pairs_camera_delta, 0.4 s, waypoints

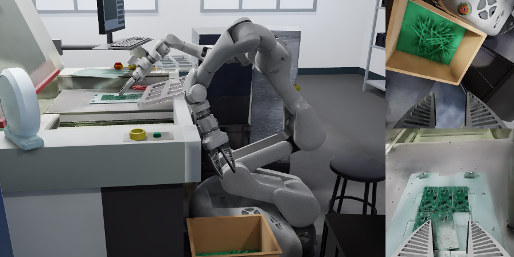R -408 -210 2226, -69 72 10, -15 -28 95, 56. L 139 174 1550, 39 92 8, 83 -39 39, 49. Camera 599, 0 -94 -34

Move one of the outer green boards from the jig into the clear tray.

R: position x=-3 y=+7 z=+7 rotation rx=+1.5 ry=+2.5 rz=+1.7 grip=+2 | L: position x=+0 y=+0 z=+0 rotation rx=-0.1 ry=+0.0 rz=+0.0 grip=+1
